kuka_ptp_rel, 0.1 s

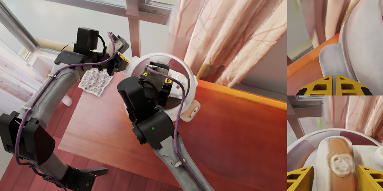R joints 50 111 109 -37 47 29, 417 32 307, 90 -5 -43, -5 -100 3, 47. L joints 0 109 95 -36 39 20, 487 179 221, 51 -62 -60, -64 -74 23, 0. Camera 151 -2 839, 34 11 -93, 31 -95 0

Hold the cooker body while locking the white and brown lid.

R: PTP_REL {A1 0.08, A2 -0.27, A3 -0.27, A4 0.21, A5 0.22, A6 -0.05}
R: GRIP(1.4)
L: PTP_REL {A1 -0.02, A2 0.18, A3 0.36, A4 -0.44, A5 -0.06, A6 0.47}
